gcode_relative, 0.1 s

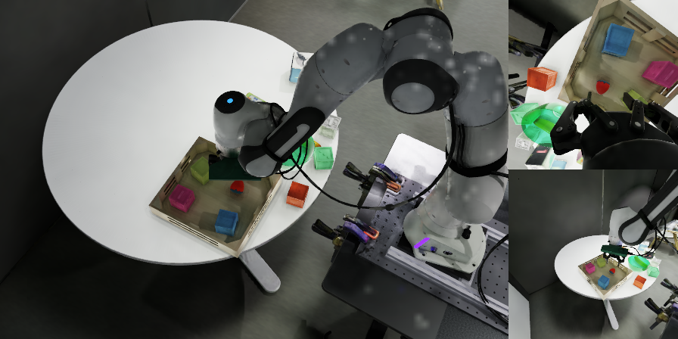R 554 139 97, 0 1 -100, 88 48 0, 75. Camera 178 661 1240, 26 -43 -87, -87 -50 -1

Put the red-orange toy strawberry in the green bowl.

G91 G1 X-0.3 Y-1.1 Z-7.4
